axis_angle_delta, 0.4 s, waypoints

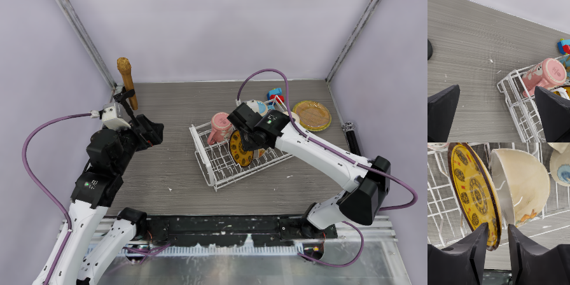R 261 -106 184, 55 -3 -84, 17 -98 15, 25. L 265 237 288, 96 -14 -25, -3 -92 39, 89. Camera -113 16 856, 49 2 -87, -1 -100 -2

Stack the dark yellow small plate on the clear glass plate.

right position: 0.0 0.2 -0.2; rotation: 0.86 0.51 0.04 0.7; gripper: 2.6
left position: 0.0 0.0 0.0
